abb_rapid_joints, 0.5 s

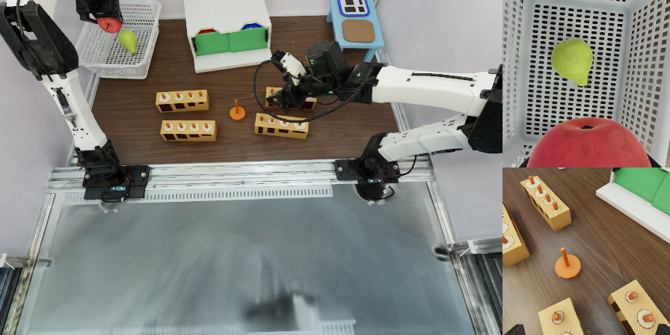R joints 55 64 40 -13 -1 0, 198 -116 171, 45 66 -60, 83 -56 0, 88. L joints 2 121 123 -71 0 0, 487 425 189, 36 1 -93, 5 -100 0, 69. Camera -291 -23 746, 39 -1 -92, -3 -100 0
T_ROB_R: MoveAbsJ [55.2,63.5,40.1,-13.1,-0.8,0.3], vmax, fine, tool0;
T_ROB_R: g_MoveTo 88.4;
T_ROB_L: MoveAbsJ [2.4,121.3,123.3,-70.9,0.0,0.0], vmax, fine, tool0;
T_ROB_L: g_MoveTo 68.8;

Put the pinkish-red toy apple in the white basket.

T_ROB_R: g_MoveTo 89.4;
T_ROB_L: MoveAbsJ [5.7,122.3,111.9,-60.7,-0.4,0.2], vmax, fine, tool0;
T_ROB_L: g_MoveTo 28.8;
